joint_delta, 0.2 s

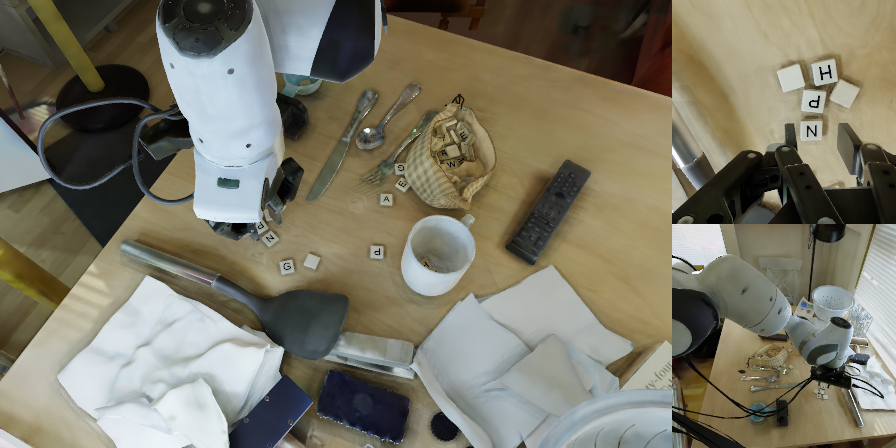R joints -8 45 0 -95 -3 140 -47, 663 -103 40, -2 -2 -100, -67 75 0, 36. Camera 961 -1 596, -47 0 -88, 0 100 0

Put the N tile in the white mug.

R489536514524509516482499
